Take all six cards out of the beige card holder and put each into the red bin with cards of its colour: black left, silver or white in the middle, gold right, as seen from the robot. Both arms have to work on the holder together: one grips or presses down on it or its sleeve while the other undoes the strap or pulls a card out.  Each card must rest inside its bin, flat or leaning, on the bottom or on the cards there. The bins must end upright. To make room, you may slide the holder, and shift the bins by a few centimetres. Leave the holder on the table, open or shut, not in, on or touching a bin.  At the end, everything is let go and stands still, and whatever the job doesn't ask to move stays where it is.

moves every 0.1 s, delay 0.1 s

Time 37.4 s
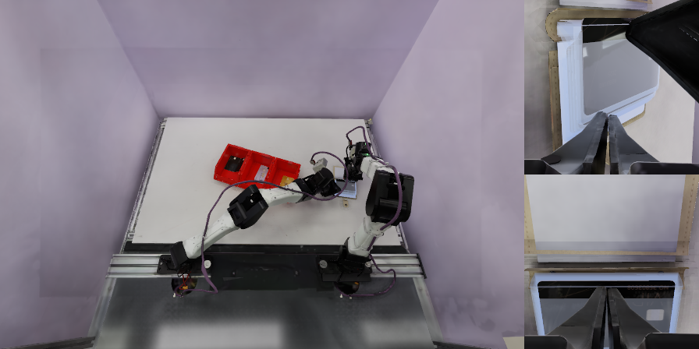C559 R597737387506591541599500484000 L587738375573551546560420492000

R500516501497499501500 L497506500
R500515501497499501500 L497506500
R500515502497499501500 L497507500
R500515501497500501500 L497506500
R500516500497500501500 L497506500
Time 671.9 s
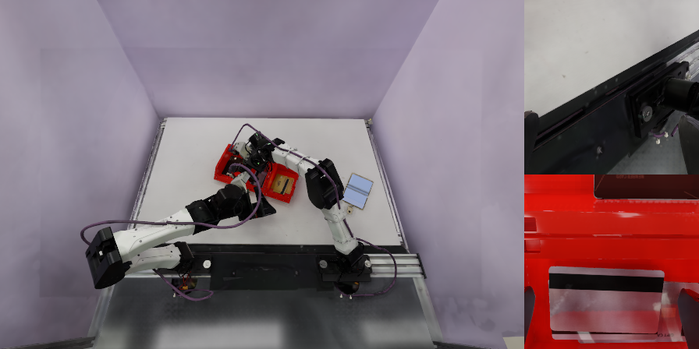C559 R489732392451585518533499594088 L503700332572555543565425486087

R502515498497500498500
R502513498498499498500
R500507498
R499482499
R499461499
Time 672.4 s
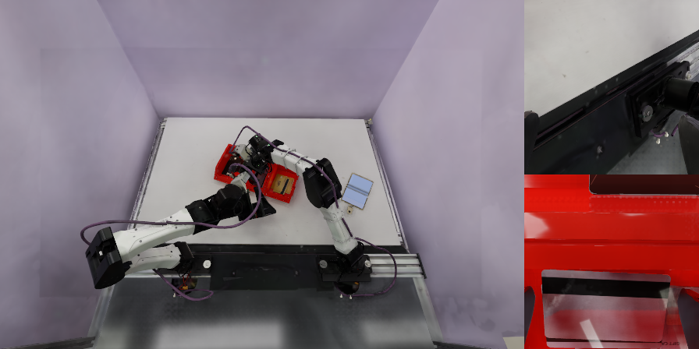C559 R490736392453587516534501594088 L503700332572555542565425486087

R499439500
R498423500
R497417497502502506500
R498421494502505510500
R498429490502508515500
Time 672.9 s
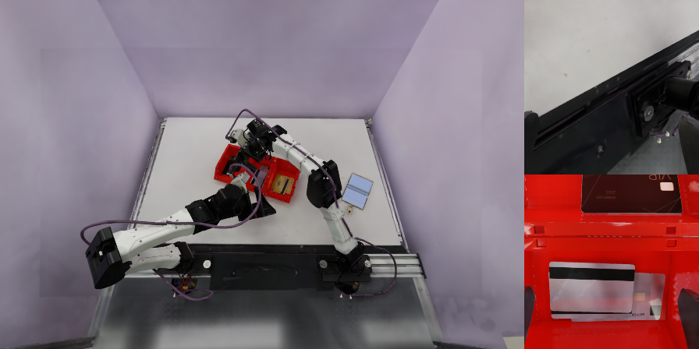C559 R486714396449583521534497594088 L503701332572555542565426486087

R494418492505511521500
R493425496507509519500
R494439499507507515500
R495461501505504510500
R498480500501503506500
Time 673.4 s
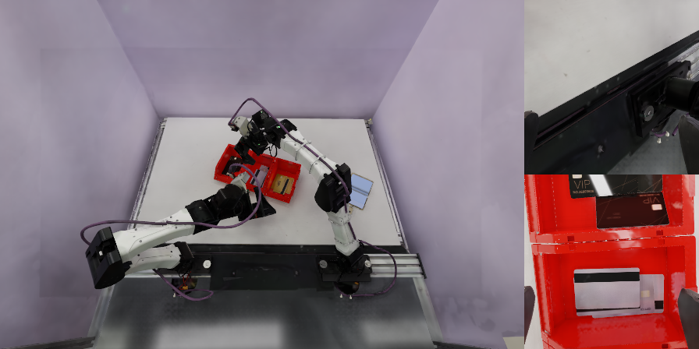C559 R485697394439574528541499591088 L503701332572555542565426486087

R499485499501502504500
R499485500501502504500
R499485500502501503500
R500486500502501503500
R500487500502500502500
